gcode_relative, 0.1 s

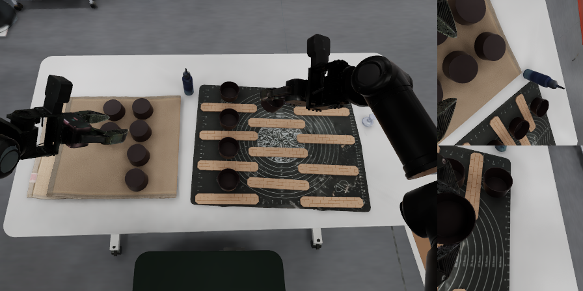R 607 -182 88, 36 38 -85, 6 -92 -38, 61. L 520 245 103, 44 -55 -71, -60 -77 23, 79. Camera 152 -1 854, 38 -3 -93, -2 -100 2

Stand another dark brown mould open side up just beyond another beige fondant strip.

T1 G91 G1 X4.9 Y-7.3 Z-6.6 A-3.6 B-1.7 C0.8 S50.3
T2 G91 G1 X2.6 Y10.1 Z-3.8 A3.1 B0.3 C-0.1 S79.6
